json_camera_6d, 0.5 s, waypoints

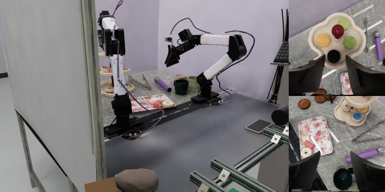R 139 -209 1543, -89 44 11, -5 -32 95, 87. L -226 -307 1562, -8 31 95, 99 -11 12, 56. Camera 583, 0 -93 -36
{"right": {"position": [0.139, -0.209, 1.543], "rotation": [-0.451, -0.838, -0.308, -0.046, -0.323, 0.945], "gripper": 0.087}, "left": {"position": [-0.226, -0.307, 1.562], "rotation": [-0.141, -0.944, 0.298, 0.986, -0.109, 0.124], "gripper": 0.056}}

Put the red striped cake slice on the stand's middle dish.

{"right": {"position": [0.112, -0.100, 1.454], "rotation": [-0.552, -0.834, 0.013, 0.388, -0.243, 0.889], "gripper": 0.087}, "left": {"position": [-0.207, -0.290, 1.453], "rotation": [-0.084, -0.956, 0.281, 0.996, -0.079, 0.032], "gripper": 0.056}}
